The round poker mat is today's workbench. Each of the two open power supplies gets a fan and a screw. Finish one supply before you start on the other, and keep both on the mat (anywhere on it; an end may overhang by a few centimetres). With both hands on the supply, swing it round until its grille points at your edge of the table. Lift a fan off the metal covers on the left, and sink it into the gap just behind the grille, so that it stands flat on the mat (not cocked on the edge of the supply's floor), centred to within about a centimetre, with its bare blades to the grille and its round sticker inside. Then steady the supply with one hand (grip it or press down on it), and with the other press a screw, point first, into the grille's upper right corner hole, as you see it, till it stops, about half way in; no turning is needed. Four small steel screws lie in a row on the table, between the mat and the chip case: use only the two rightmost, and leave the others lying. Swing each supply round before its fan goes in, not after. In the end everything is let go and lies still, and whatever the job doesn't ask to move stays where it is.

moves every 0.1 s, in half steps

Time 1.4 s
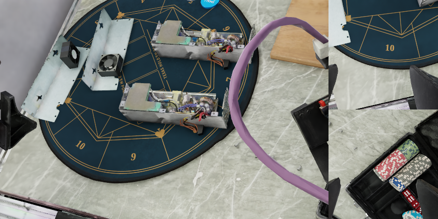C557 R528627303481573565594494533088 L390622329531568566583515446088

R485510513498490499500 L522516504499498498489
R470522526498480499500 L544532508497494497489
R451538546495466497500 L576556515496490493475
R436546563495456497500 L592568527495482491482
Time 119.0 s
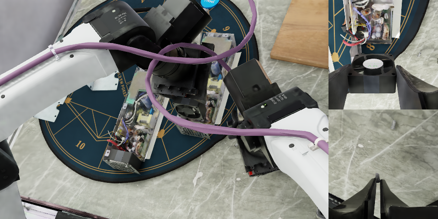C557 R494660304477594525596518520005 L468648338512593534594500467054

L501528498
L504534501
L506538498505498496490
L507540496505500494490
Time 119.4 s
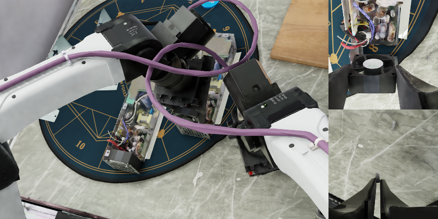C557 R494660304477594525596518520005 L466656337508594532595503468054

L511534497506500492490
L513528494506500492490
L500500500500500500490
hold
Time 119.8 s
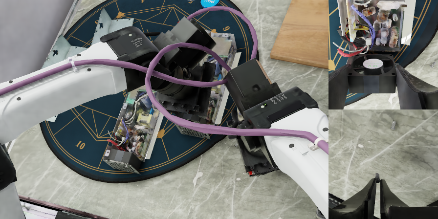C557 R494660304477594525596518520005 L466660337508594534595503468054

hold
hold
hold
hold
hold
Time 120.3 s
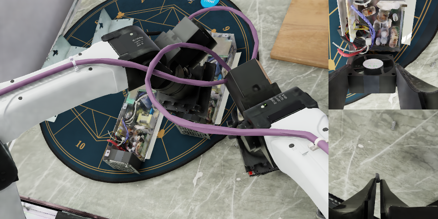C557 R494660304477594525596518520005 L466660337508594533595504468054

hold
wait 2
R500500500502508506496 L506496498501500498490
R498500501502516514496 L508492498
R500500500504524522496 L513492496502502493490
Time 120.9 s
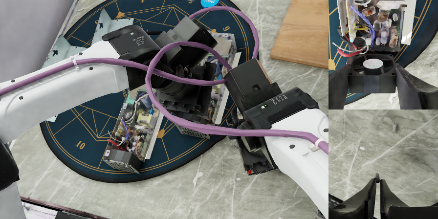C557 R493660305475593527596520518005 L466660337507594533595504468054

R501502496504530526496 L520492496503502491490
R500504494501528525496 L517496495503502491490
R494504495501524523496 L517500495504502493490
R493504496499516517496 L515504495504502493490
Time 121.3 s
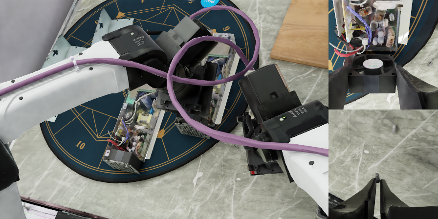C557 R494659305470590533595529507005 L467660337509594533595502468054

R496506495497510511496 L511508497505502494490
R498506494498506507496 L509508495503500495490
R500506492497504505496 L508504498503500495490
R502508491497504505496 L510502497503500495490
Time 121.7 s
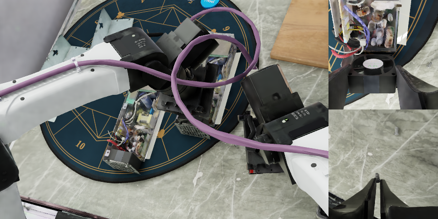C557 R493659305469589534595531505005 L467661337509594533595502468054

R501508489497502503496 L508502498505502494490
R502506491 L508502498505502494490
R501504496 L508500498
L506490498
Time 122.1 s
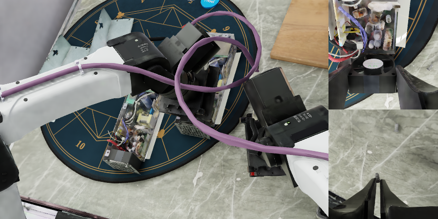C557 R493660304468589533594533504005 L468663336510594533595501467054

L504486499
L502486501
L499486502
L499486502
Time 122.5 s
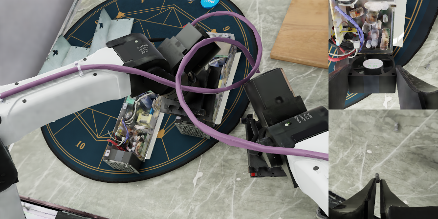C557 R493660304468589533594533504005 L468662336511593534594500467054

L499490502
L498496501
hold
L498504501
L498504501
L498504501
L498504501
L498504501
L498504501
L498504501
L498504501
L498508499
L499514496
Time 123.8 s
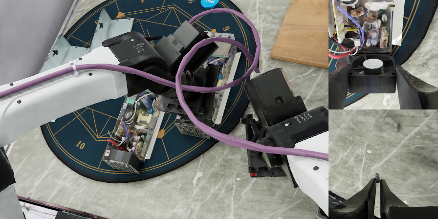C557 R493660304468589533594533504005 L468661336512593534594500467054

L497518497
L499520498
L499518498
L499518498
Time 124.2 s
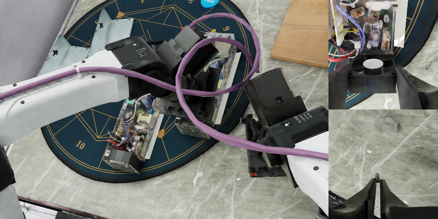C557 R493660304468589533594533504005 L468663336512593535594500467054

L499514498502500499490
L499512498506500498490
L501508498
hold
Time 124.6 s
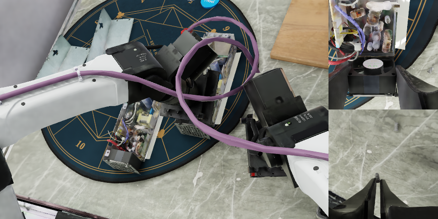C557 R493660304468589533594533504005 L468665336513592536594500467054

hold
hold
hold
hold
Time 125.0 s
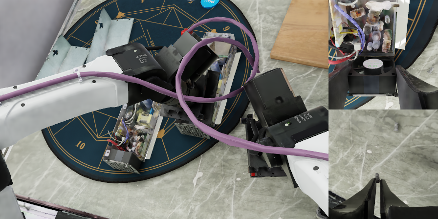C557 R493660304468589533594533504005 L468665336512592537594500467054

hold
hold
hold
hold
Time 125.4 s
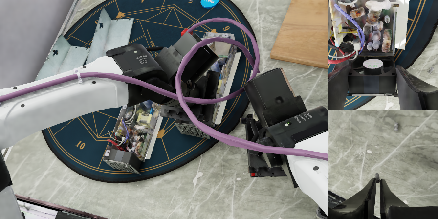C557 R493660304468589533594533504005 L468665336512592537594501467054

L500502500500500500514
hold
hold
L496500501499500502492
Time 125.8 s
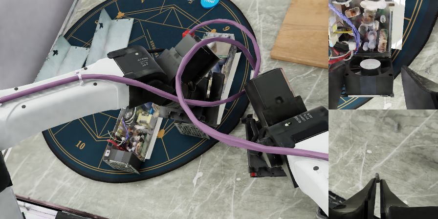C557 R493660304468589533594533504005 L468665335513592537594500467067

L494498502499498502490
L494498502499500502492
L495498504
L497498503
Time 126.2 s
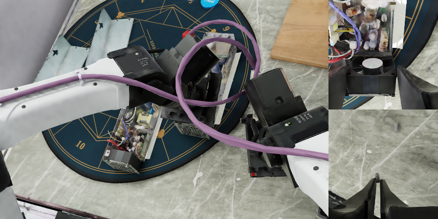C557 R493660304468589533594533504005 L468665335513592537594500467058

hold
hold
L503496503
L506484505
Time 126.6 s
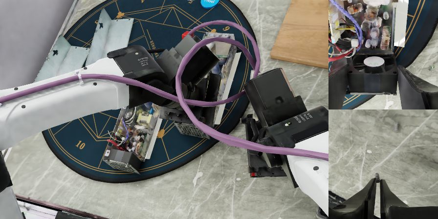C557 R493660304468589533594533504005 L467665335512592537594501467058

L506474505
L503458503
L498448501
L499440511502500499500
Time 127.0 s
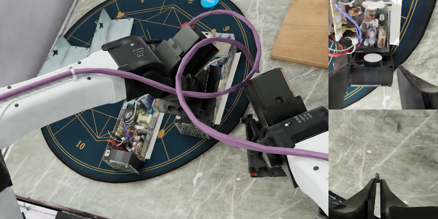C557 R493660304468589533594533504005 L469659336513592537594500467058

L500434521506500498500
R490498503499506504496 L510450553513500496508
R481498506501510510496 L515472583520500496508
R466498510503518516496 L521492611526500496513
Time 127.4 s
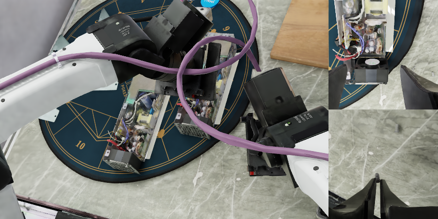C557 R493660305467588534594534501005 L471650343517589543595498468066

R453500512504522520496 L528510627530502497508
R437498513504528526496 L537512631534502494512
R427496520507532529496 L543502629535504491507
R422492526508538533496 L545492622536504489509
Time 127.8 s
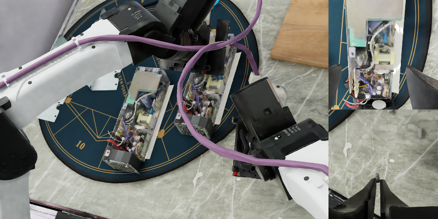C557 R484661306462584539589544491005 L475652361518583553595500468079

R421490530509540535496 L545486614534504488505
R426490531508540533496 L536492600531504491507
R431490533508540533496 L533496588527502492500
R437494534507538529496 L526508565521502494500
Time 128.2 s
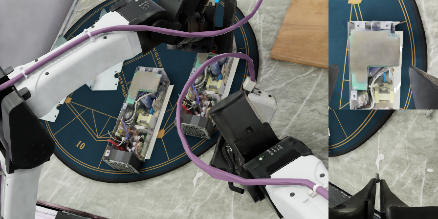C557 R474659309457576549579558479005 L479652374521576562595500468086

R444500536506534525496 L521518548517502495500
R459510546503528518496 L516514533513502496500
R475514556502520514496 L513510523511502497500
R488514556502514508496 L507512517508502498500
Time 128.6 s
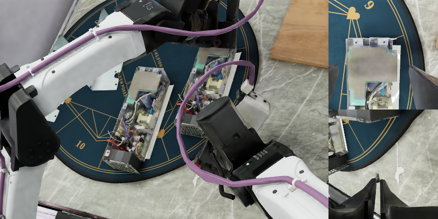C557 R468661313457573554571564470005 L481652377523572565594500467086

R494506556504508505496 L504516513
R493494546506504505496 L501518510
R491490532506502505496 L501518510
R488494516 L500516508
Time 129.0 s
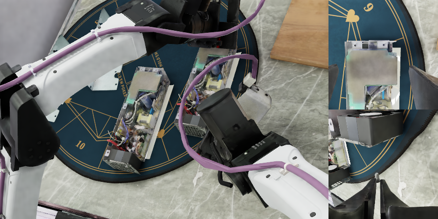C557 R469662318459572556569565468005 L482653378524571566594500466086

R489496512 L500510506
R490498509 L501506504
R491498511
R490498509
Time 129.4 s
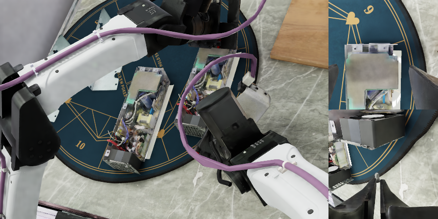C557 R468662319458571557569565469005 L482654379524570567594500466086

R494498506
R497496503
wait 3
L499512498
L500522500
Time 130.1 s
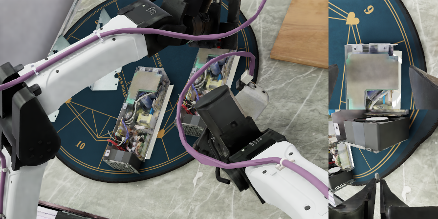C557 R468661320458571557569566469005 L482655379524570567594500466086

L498532501
L501534502
L501528504
L504520505
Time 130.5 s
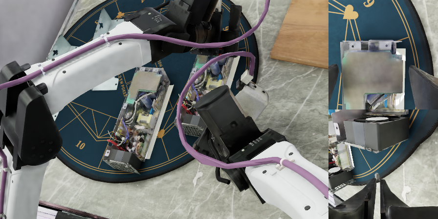C557 R468661320458571557569566469005 L481661378523572566594501466086

L504510505
L504508505
L501510504
L499516504
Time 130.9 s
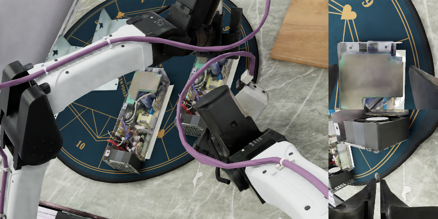C557 R468661320458571557569566469005 L481662378523571566594501466086

L499518502
L499510504
L502504506
L502498506
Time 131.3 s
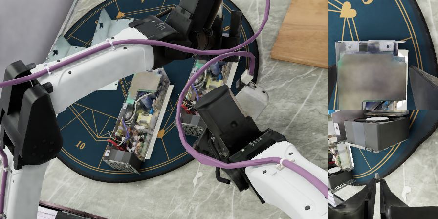C557 R468661320458571557569566469005 L481664379523571566594501466086

L501498504
hold
hold
hold
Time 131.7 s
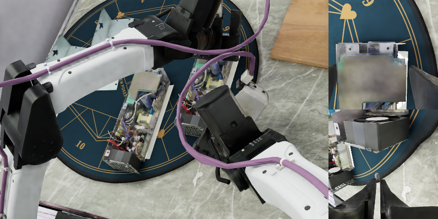C557 R468661320458571557569566469005 L481664379523571567594500466086

hold
hold
hold
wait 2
R503500503500498500496 L502498499500500500469
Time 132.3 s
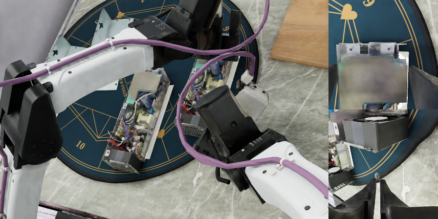C557 R468661320458571557569566469005 L481664379523571567594501466082

R509500508500494500496 L502498499500500500469
R509500510500494500496 L502498499500500500477
R512504511502490499496 L500498500500496500488
R511508507501488498496 L500498500500492500488
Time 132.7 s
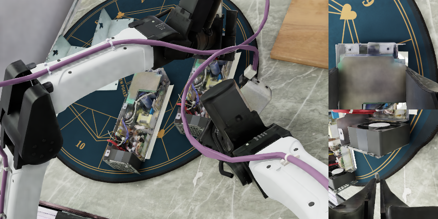C557 R469660322456570557568567470005 L481664379524571567594500466068

R507512504499488498496 L500498500500492500488
R502512501499492496496 L500498500500490500490
R499512498499492496496 L497498503500486500490
R499512496499494496496 L497498503500486500490
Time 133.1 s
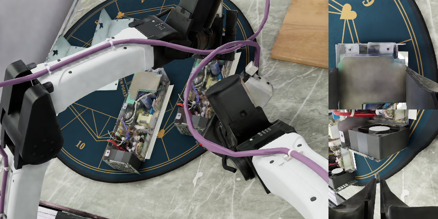C557 R470660322455570556568567472005 L481664379523571567594500467068

R501514498499496496496 L497498503500486500490
R501514496 L497498503500486500490
R501512498 L495498504500486500490
R501508498 L495498504500488500490
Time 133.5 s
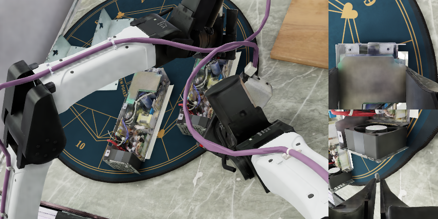C557 R470661322455570555570566472005 L481665379521571567595500470068

R500504500 L495498504502492499490
R500502500 L497498503502494499490
L497498503
L497498503
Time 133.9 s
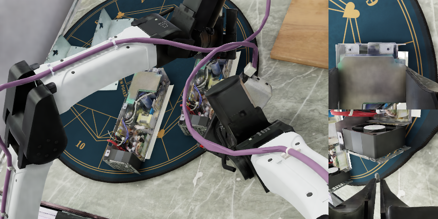C557 R470661322455571555570566473005 L481664379519571567596500472068

L497498503
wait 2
R502500506
R505500509
R506500513
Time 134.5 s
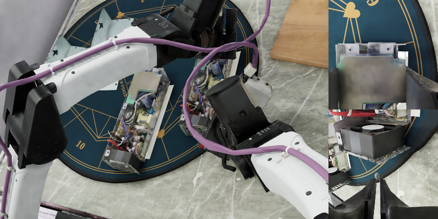C557 R470662322455571554570565472005 L481664379519571568596500472068

R505498517
R502494514
R499494511
R499494504
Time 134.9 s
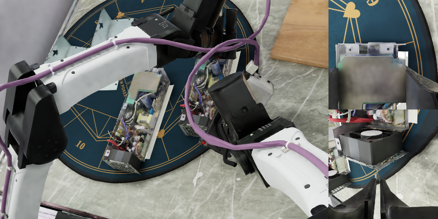C557 R471662323455571554570565472005 L481664379519571568596500472068

R499494504
R499494504
R499494504
R499494504
R499496504
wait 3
R501498504
R504498507
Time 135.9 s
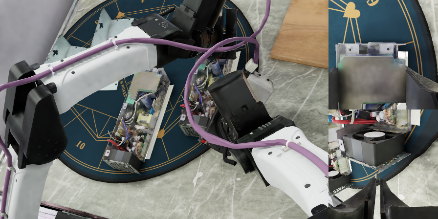C557 R471661324455571554570566473005 L481664379519571568596500472068

R505498509
R505502511
R503504511
R505502515
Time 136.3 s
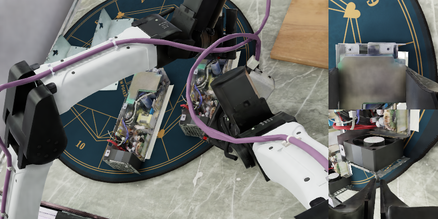C557 R472662326455571554570566472005 L481664379519571568596500473068

R503500518
R503498518
R503498516
R500498515
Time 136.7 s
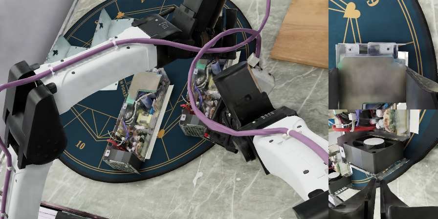C557 R472662326453572552570566472005 L481664379519571568596500473068

R500498515
R500498515506502498496
R500498515506502498496
R500498515506502498496
R500498515
R500498515
R500498513
R500498513
R502498512
R502498512
R500498513
R500498513
R502498512
R502498512
R502498512
R501498510
R500498508
R500498508504502501518
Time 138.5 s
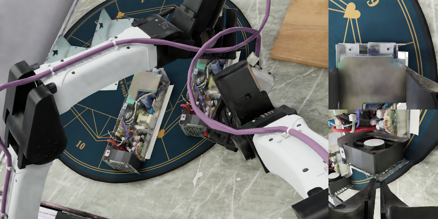C557 R472661327453572552570566472005 L481664379519571568596500473068

R500498508504502501518
R502498508504502501516
R503500503
R502498501
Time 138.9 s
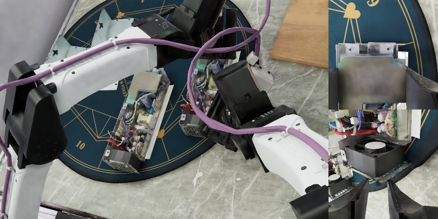C557 R472662327453571553570566473022 L481664379519571568596500473068

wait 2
R501500489
R497500478
R495500462
R491498450
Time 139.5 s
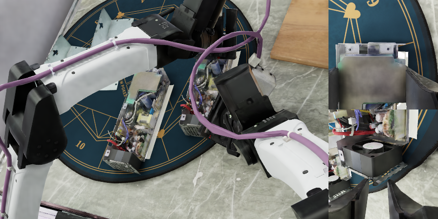C557 R472662326454570555570566474022 L481664379519571568596500473068

R487498450
R481496458
R486498469
R492502473494500500500
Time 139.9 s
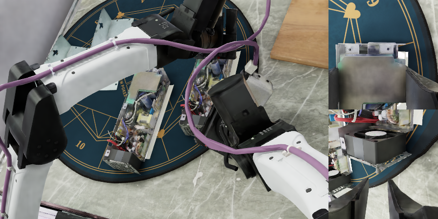C557 R471661324455569556570567475022 L481664379519571568596500473068

R498502480494500500500
R500502485494500500500
R498502488492498502500
R500502492492498502500
R499502490492498502500
R497502489492498502500
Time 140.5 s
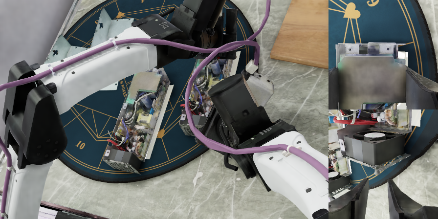C557 R471662324456569557570566474022 L481664379519571568596500473068

R494502487492498502500
R494502487492496502500
R494502487492496502500
R494502487492496502500
R497502489492498500500
R496504487492498500500
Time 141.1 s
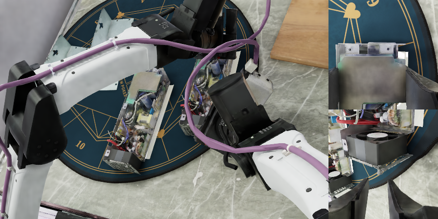C557 R471661324455569557570567475022 L481664379519571568596500473068

R498506488494498500500
R501508489
R502506493
R501504496
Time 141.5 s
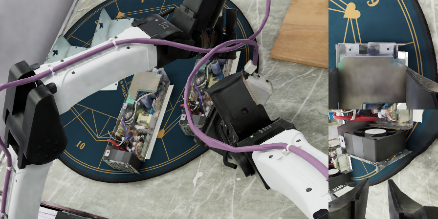C557 R470661323454570555570566474022 L481664379519571568596500473068

R501504496
hold
hold
hold
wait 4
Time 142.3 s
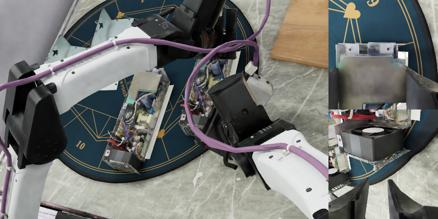C557 R471662323455571554570566473022 L481664379519571568596500473068

hold
hold
R501498504
hold
R500496506502500499478
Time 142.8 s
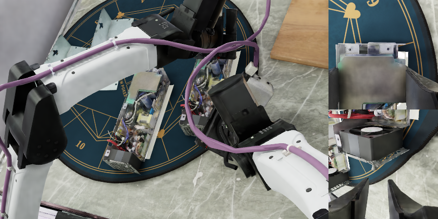C557 R471662323455571554570566473017 L481664379519571568596500473068

R501498510502498499478
R502496514502498499487
R503496516502496499500
R502496514
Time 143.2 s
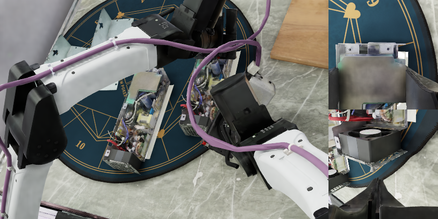C557 R472662323455571554570566472000 L481664379519571568596500473068

R497496511502494499500
R495494510504494499500
R495494510504494499500
R495494510
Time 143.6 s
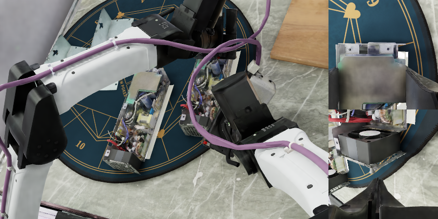C557 R472662324454571554571566474000 L481664379519571568596500473068

R495496510
R497498505
hold
hold
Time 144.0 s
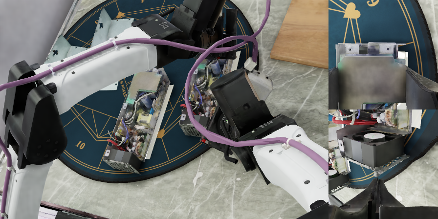C557 R471662324454570554571566476000 L481664379519571568596500473068

hold
R501500504
R502500508
R503500511
R504500513
